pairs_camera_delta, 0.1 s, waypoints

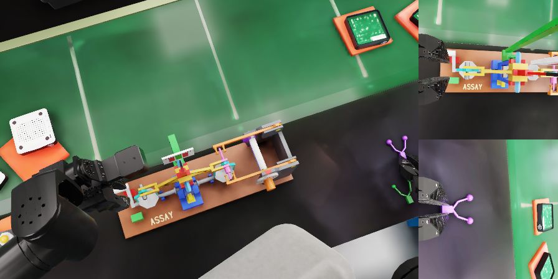R 517 50 1167, -19 -49 85, 97 -23 8, 12. L -186 118 967, 24 20 95, 34 90 -28, 21. Camera 1142, 0 -29 -96

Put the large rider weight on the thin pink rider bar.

R: position x=-1 y=+1 z=+0 rotation rx=-0.5 ry=-0.2 rz=+0.3 grip=-12 | L: position x=+0 y=+0 z=+0 grip=+1
